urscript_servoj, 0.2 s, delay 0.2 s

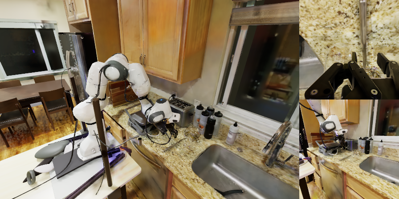R joints -61 22 22 -140 -24 180 -4, 465 -305 368, 32 -12 -94, 24 97 -4, 39. Camera -226 -831 1089, 58 69 -44, 76 -65 0
servoj([-1.0653, 0.3916, 0.3784, -2.4514, -0.4194, 3.1488, -0.0759])
rq_move(136)

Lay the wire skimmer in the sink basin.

servoj([-0.9586, 0.5221, 0.2799, -2.3485, -0.4689, 3.1945, -0.1187])
